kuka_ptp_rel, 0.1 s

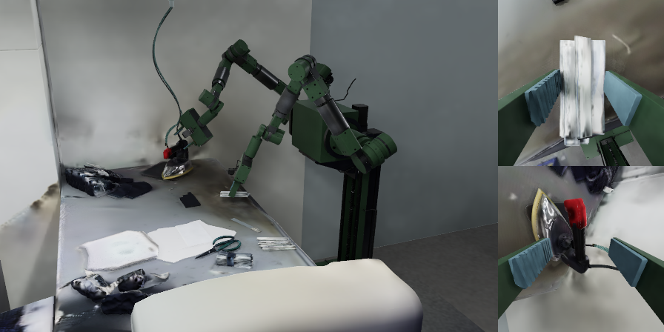R joints 38 92 -39 -82 94 91 30, 545 -305 188, 44 -63 -64, 43 -48 77, 72. L joints -61 108 45 -118 -110 19 -87, 412 18 48, 37 -15 -92, -39 -92 0, 50. Camera 948 1674 793, -32 -88 -34, -94 34 0

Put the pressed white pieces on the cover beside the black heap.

R: GRIP(71.7)
L: PTP_REL {A1 0.33, A2 -0.08, A3 0.73, A4 0.42, A5 0.62, A6 -0.39, A7 -0.02}
L: GRIP(8.0)
